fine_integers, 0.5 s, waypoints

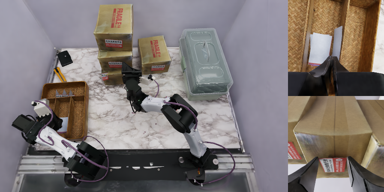R 446 97 193, 100 7 1, 1 -1 -100, 52. L 157 424 110, 75 7 -66, 26 -94 20, 0. Camera -133 -19 982, 46 1 -89, 4 -100 1
44579,9679,19294,-12387,11458,-11763,5194,15698,42369,10982,27529,5007,12628,0

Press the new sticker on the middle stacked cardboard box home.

44579,9679,19294,-12387,11458,-11763,4557,20519,37988,14442,26788,3248,14357,0
